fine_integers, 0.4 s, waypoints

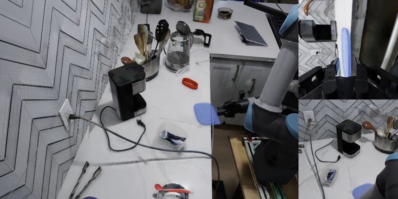R 273 -220 16, 95 25 -21, -21 -6 -98, 34. Camera 500 686 976, 12 -69 -71, -99 -17 -1
27276,-21980,1555,-14951,11522,-9320,3430

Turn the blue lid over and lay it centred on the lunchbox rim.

28614,-21608,1292,-14925,11519,-9291,3429
